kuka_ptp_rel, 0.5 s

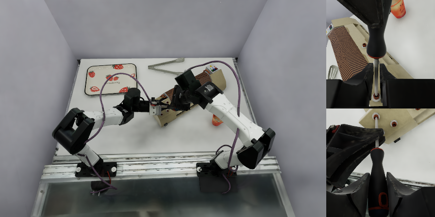R joints 40 80 83 -60 2 47, 240 -75 237, 44 33 -84, -3 -92 -38, 26. L joints -38 92 45 33 46 42, 279 -48 170, 8 -98 -16, -86 1 -51, 7. Camera -189 -6 958, 50 -3 -86, -1 -100 3

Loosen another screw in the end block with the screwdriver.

R: PTP_REL {A1 0.16, A2 -0.38, A3 -0.28, A4 0.22, A5 0.38, A6 0.29}
R: GRIP(0.0)
L: PTP_REL {A1 -0.13, A2 -0.06, A3 -0.23, A4 0.42, A5 -0.63, A6 -0.13}
L: GRIP(0.2)
